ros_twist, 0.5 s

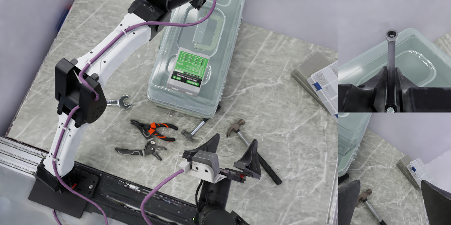R 254 -119 245, 100 5 -1, 5 -76 64, 89. L 664 54 226, 81 -56 -16, -57 -82 -1, 12. Camera 160 16 763, 20 6 -98, 33 -95 1

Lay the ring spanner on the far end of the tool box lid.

right_twist: {linear: {x: 0.000, y: 0.000, z: 0.000}, angular: {x: 0.00, y: 0.00, z: 0.00}}
right_gripper: {position: 0.089}
left_twist: {linear: {x: -0.002, y: 0.000, z: 0.002}, angular: {x: 0.01, y: 0.00, z: 0.00}}
left_gripper: {position: 0.048}
